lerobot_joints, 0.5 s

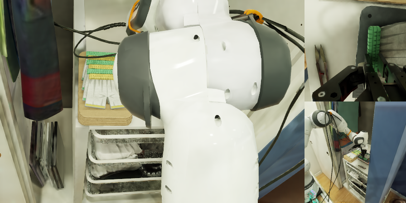R joints 16 36 -25 -106 21 139 66, 639 -75 69, 0 1 -100, 100 9 0, 17. Camera -10 184 885, 55 -22 -81, -9 -98 20
{"j1.pos": 16.1, "j2.pos": 35.8, "j3.pos": -24.8, "j4.pos": -105.7, "j5.pos": 21.0, "j6.pos": 138.5, "j7.pos": 65.8, "grip.pos": 19}

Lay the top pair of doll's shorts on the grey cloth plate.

{"j1.pos": 16.3, "j2.pos": 36.1, "j3.pos": -25.2, "j4.pos": -105.2, "j5.pos": 21.0, "j6.pos": 138.0, "j7.pos": 65.8, "grip.pos": 0}
